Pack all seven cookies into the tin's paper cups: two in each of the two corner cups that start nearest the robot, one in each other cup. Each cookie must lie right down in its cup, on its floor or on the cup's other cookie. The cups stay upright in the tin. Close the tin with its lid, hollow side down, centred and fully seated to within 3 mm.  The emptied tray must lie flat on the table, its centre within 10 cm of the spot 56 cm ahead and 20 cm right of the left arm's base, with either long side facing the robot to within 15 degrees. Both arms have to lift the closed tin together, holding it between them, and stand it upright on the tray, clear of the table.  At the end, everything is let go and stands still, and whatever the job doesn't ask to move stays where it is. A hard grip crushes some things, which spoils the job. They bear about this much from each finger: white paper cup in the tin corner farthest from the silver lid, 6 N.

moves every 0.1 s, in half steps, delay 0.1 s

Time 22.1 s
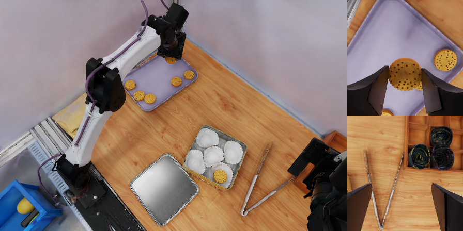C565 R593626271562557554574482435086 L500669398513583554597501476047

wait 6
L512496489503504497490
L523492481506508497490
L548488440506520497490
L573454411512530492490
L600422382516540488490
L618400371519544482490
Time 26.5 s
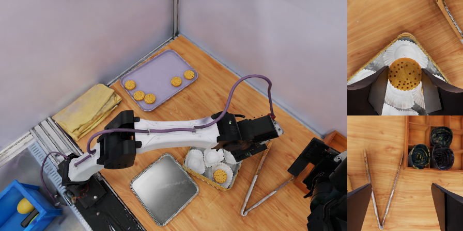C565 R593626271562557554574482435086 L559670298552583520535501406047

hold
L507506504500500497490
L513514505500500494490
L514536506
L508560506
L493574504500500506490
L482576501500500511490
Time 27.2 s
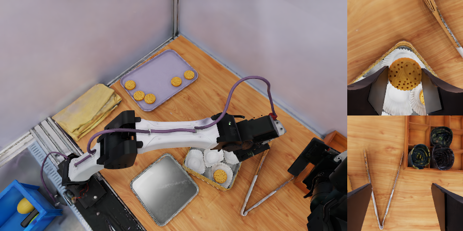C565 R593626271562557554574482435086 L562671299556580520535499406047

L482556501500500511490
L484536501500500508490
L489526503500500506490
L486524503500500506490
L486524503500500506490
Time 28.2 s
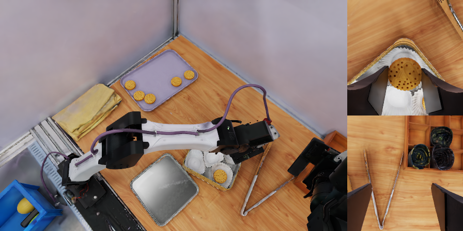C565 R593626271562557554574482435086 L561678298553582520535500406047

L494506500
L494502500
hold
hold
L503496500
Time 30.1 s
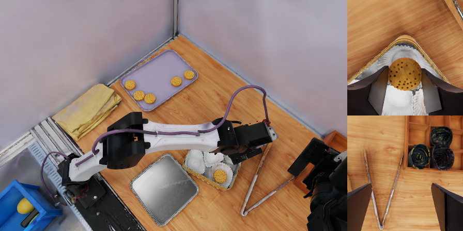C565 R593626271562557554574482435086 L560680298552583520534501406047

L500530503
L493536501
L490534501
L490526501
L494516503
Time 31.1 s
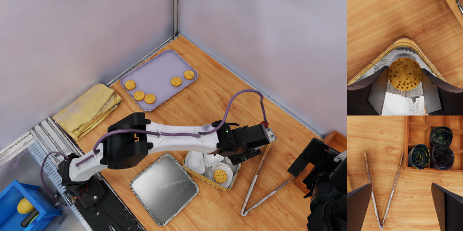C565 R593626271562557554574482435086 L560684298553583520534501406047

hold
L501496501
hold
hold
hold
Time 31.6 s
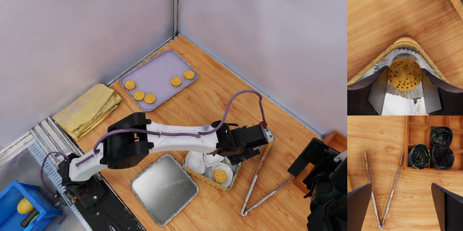C565 R593626271562557554574482435086 L560685299552583520534501406047

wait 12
L500496500499500501514
L500498500499500501506
L499466499
L500432500500500497500
L496394498500502497500
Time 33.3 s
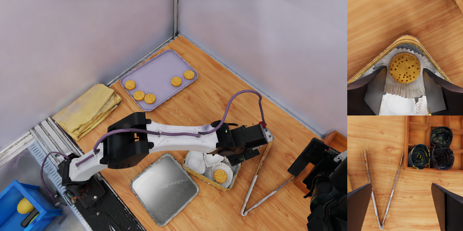C565 R593626271562557554574482435086 L559685299551584520535501406053

L497360500502504496500
L463368522499514499500
L427390545499522501500
L389438575498528507500
L373482593501530510500
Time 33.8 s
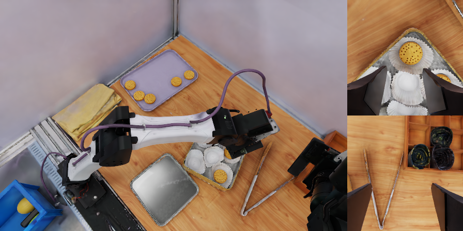C565 R593626271562557554574482435086 L553668303551584517530501405053

L369516592500532514500
L371532585498536516500
L377524579497538511500
L379510579497538508500
L378502581498538507500
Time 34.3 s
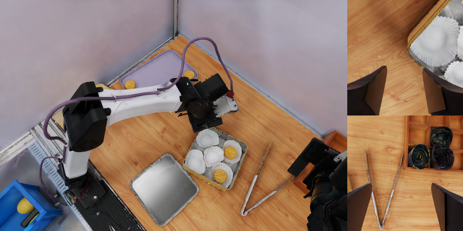C565 R593626271562557554574482435086 L525673324541591509518502402053

L374502579497538508500
L370510575497538511500
L365518570494538514500
L368520568494536514500
L374518565493534513500
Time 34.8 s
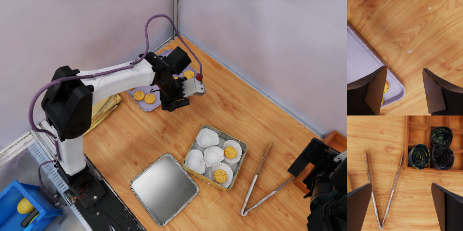C565 R593626271562557554574482435086 L499675345536593504504503400053

L393520553491528511500
L411522543490524510500
L447520528489518505500
L473518518489512503500
L496512504490508498500
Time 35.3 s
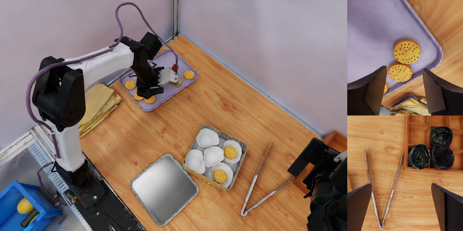C565 R593626271562557554574482435086 L477678358529596501496502400053

L506508494490506498500
L512506492490506498500
L513506490490504498500
L512508492490504498500
L512508489490502498500
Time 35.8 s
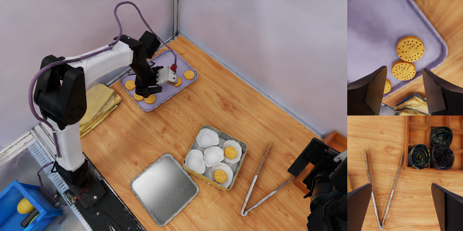C565 R593626271562557554574482435086 L477678359529596500493502400053

L510508490493502498500
L506504492
L503500494
hold
hold
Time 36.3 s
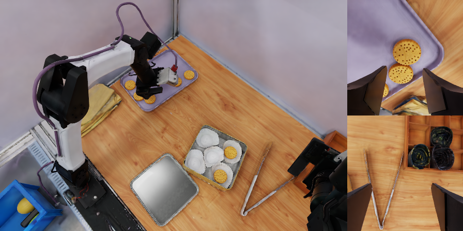C565 R593626271562557554574482435086 L477679358530595496492498400053

hold
hold
L506508506501500499513
L511516509506500497513
L513536507506502497510
L513554505
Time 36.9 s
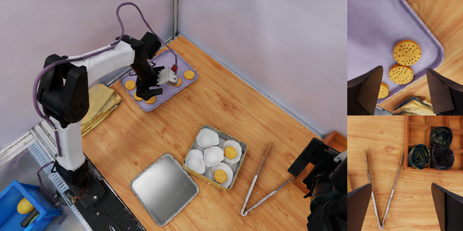C565 R593626271562557554574482435086 L478679359530595497492499400065

L506564494500502500500
L497566489497500503500
L496550490497500503500
L496536490497500503500
L496526493
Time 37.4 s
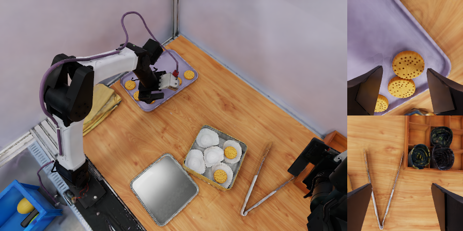C565 R593626271562557554574482435086 L479686358531595497492499400065

L495522491
L496520490
L496518490
L496518490
L496518490
L495516491
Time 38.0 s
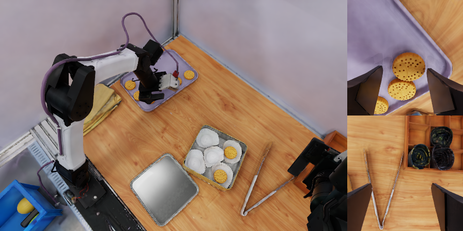C565 R593626271562557554574482435086 L479688358530595497491499400065

L496512496
L499506499
hold
hold
hold
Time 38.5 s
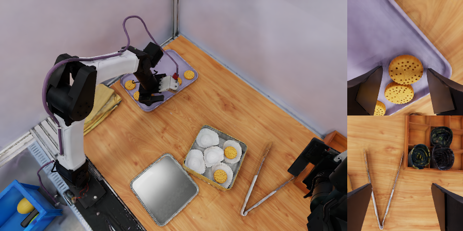C565 R593626271562557554574482435086 L479689357530595496491498400065

hold
L497498500500500500474
L497498500500500500474
L497498500500500500480
L499498501500500500493
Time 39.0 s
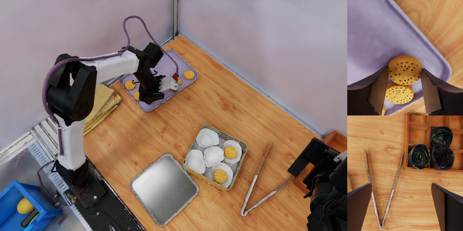C565 R593626271562557554574482435086 L479690357530595496491498400047

L499498501500500500493
L499498501500500500493
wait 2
L499462501
L499428501503500497490
L496384493501500499490
L497346491501500499490
L529336464506510497490
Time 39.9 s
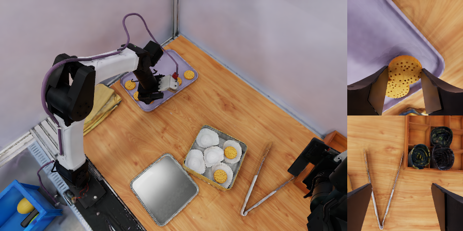C565 R593626271562557554574482435086 L478685356528596493491495401047

L561348433507520496490
L592402390503532497490
L610446372500540500490
L612474371499540501490
L610484378500538503490
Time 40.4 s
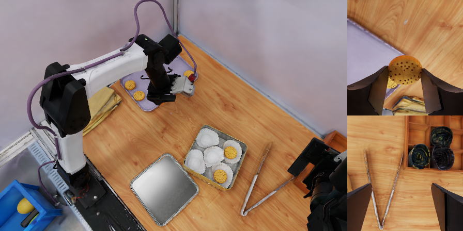C565 R593626271562557554574482435086 L493668341528595489472497404047

L610480384503536500490
L616480387503536500490
L614488385501538501490
L613494387501538501490
L606504388501538501490
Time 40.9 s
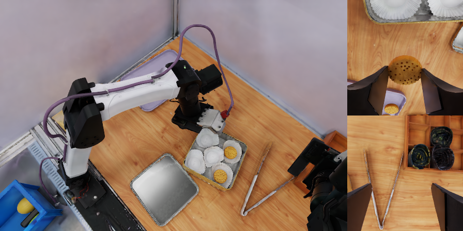C565 R593626271562557554574482435086 L516666316524595481445497417047

L602510389503538503490
L588512407501532501490
L578514423503528500490
L553508452503518500490
L539502471503512497490
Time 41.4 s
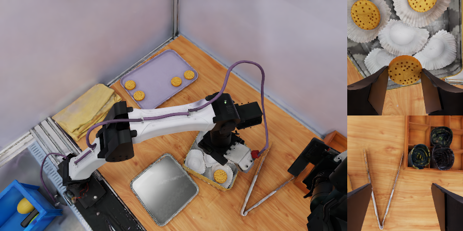C565 R593626271562557554574482435086 L536670295518595475427496432047

L521494491503506497490
L511490497
L506488500
L506490500
L506492500
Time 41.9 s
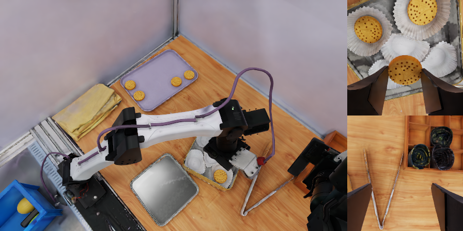C565 R593626271562557554574482435086 L539671292518595475425497434047

L506492500
L506492500
L504496502
hold
hold
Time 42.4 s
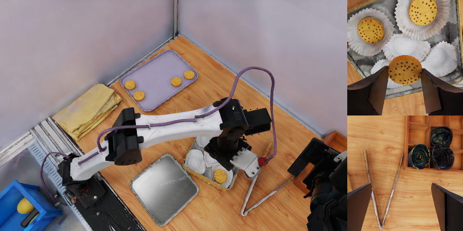C565 R593626271562557554574482435086 L540670292519595476424498435047

hold
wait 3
L508504500502500496490
L517512503502500493490
L517534503502500493490
L515554505502500493490
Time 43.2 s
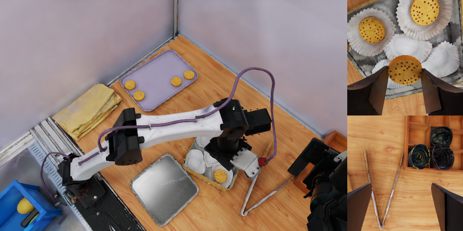C565 R593626271562557554574482435086 L541670293519595476424499435047

L504566502500500497490
L501556501500500497490
L507534502
L506522503500500494490
L504518502
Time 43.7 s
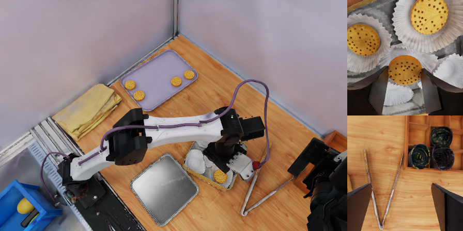C565 R593626271562557554574482435086 L540682292517596476424497435047

L501518501
L494518500
L493516498500500500490
L494506500
hold
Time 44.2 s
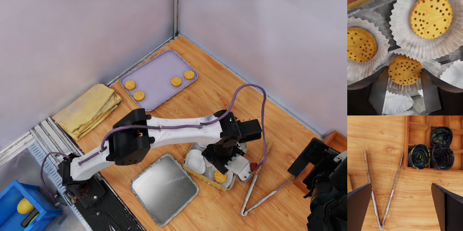C565 R593626271562557554574482435086 L540686292517596476424497435047

hold
hold
L497496500
L497496500
L500490500
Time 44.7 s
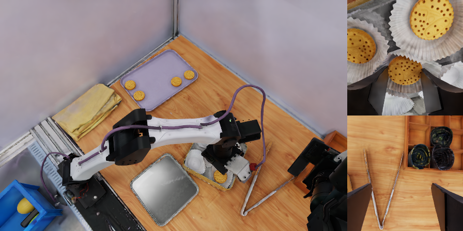C565 R593626271562557554574482435086 L539687292516596476424497435047

L504486502
L504484502
L504482502
L504484502
L501488501
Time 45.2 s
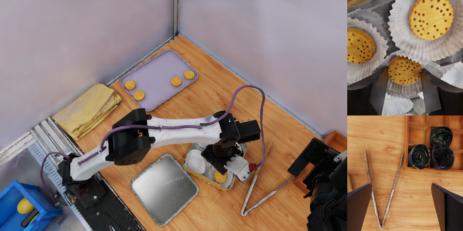C565 R593626271562557554574482435086 L539687292517596476424497435047

L500496500
hold
hold
hold
hold
L500502500499500501514
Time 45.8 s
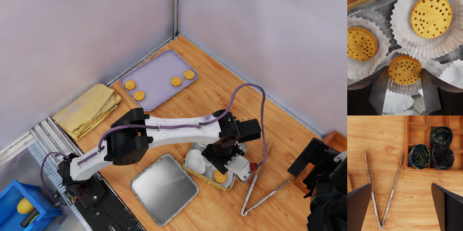C565 R593626271562557554574482435086 L540685292518595476424498435047

L499502501499500501506
hold
hold
hold
hold
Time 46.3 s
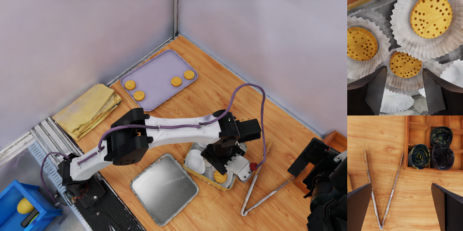C565 R593626271562557554574482435086 L540685292518595476424498435053

hold
L499480499
L499458499
L497436497500500503500
L493424496498500507500
L480410528496492501500
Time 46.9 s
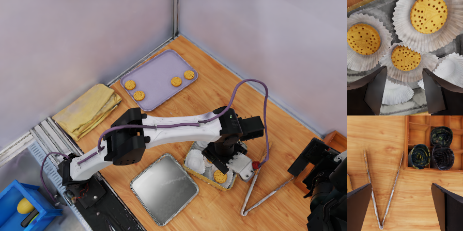C565 R593626271562557554574482435086 L540679293519595476424499435053

L466408560494486497500
L445462602492476497500
L442486639490468490500
L443498651492466483500
L451506649492466480500
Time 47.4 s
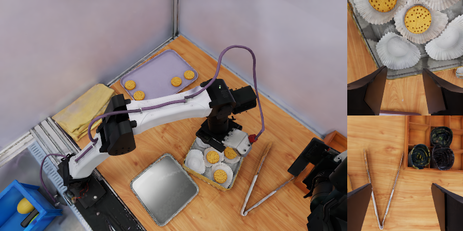C565 R593626271562557554574482435086 L533668309523594477433498426053

L461514642492470477500
L463516638492470477500
L462516636492472477500
L459516639492470477500
L459522639491470479500
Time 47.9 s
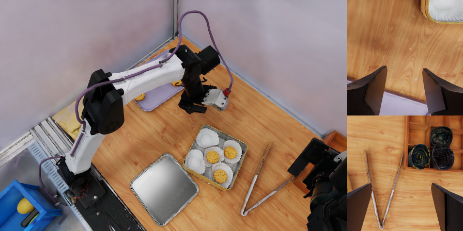C565 R593626271562557554574482435086 L520671339537591481454500411053

L460530641489470480500
L467540639488470481500
L467548636486472483500
L469548612486476486500
L474542591486480488500
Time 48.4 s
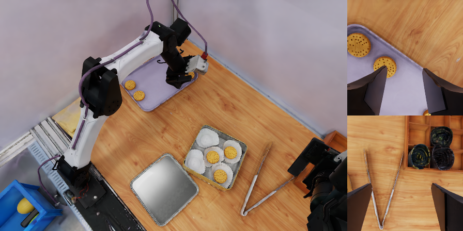C565 R593626271562557554574482435086 L510673369550586490475503403053

L483536555488486490500
L494528534489492491500
L503528506487496495500
L510522499490498496500
L509526492489500497500
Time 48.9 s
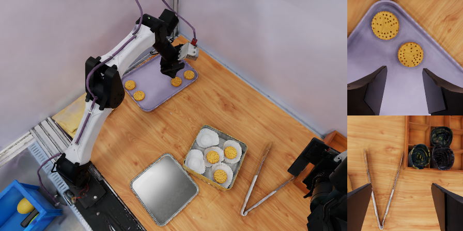C565 R593626271562557554574482435086 L505675382555583493484503401053

L507528490489500500500
L507528490490500498500
L507528493490498498500
L504528493490498498500
L503524494492498500500
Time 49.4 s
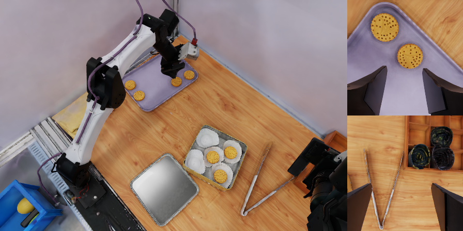C565 R593626271562557554574482435086 L506675381556583492483501401053

L503522497
L501510499
hold
L501486504
L501486504
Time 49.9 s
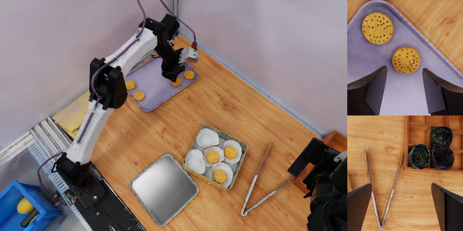C565 R593626271562557554574482435086 L506680380555583488484496401053

L501486504
L503486503
L503486503
L501488504
L500490503
L499492501
L499496499
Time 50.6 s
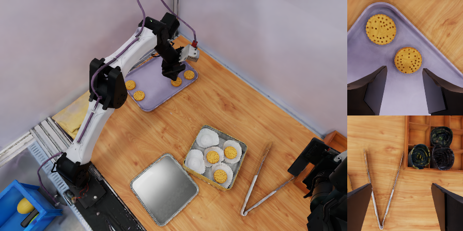C565 R593626271562557554574482435086 L506679381556582489484498401053

hold
hold
hold
hold
hold
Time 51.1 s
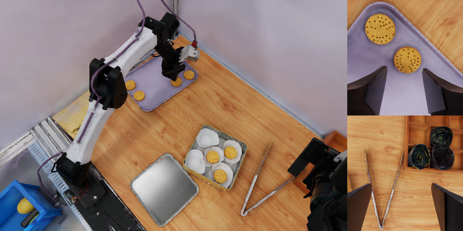C565 R593626271562557554574482435086 L506678380555582489484497401053

hold
L506506506506500497513
L511514509507502496513
L513532505507502496510
L514540503507502496500
L510538499506502497500
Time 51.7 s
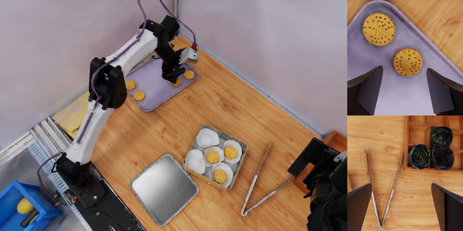C565 R593626271562557554574482435086 L506683380555583489484497401065

L510528499506502497500
L510512499506502497500
L507504496
L507500496
L506498494
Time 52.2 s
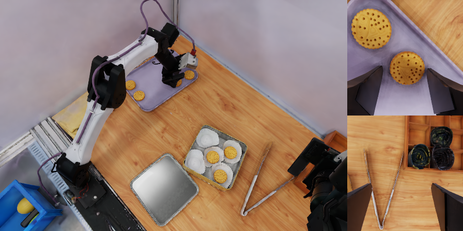C565 R593626271562557554574482435086 L506689380555583489484497401065

L506498494
L506498492
L506498492
L506498492
L504498493
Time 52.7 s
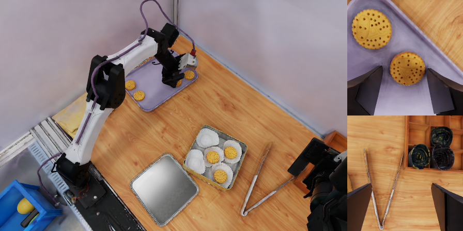C565 R593626271562557554574482435086 L506689380556582489484498401065

L504498496
hold
hold
L497498503
L497498503
L497498503
hold
L497498503
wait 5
L499500501499500501474
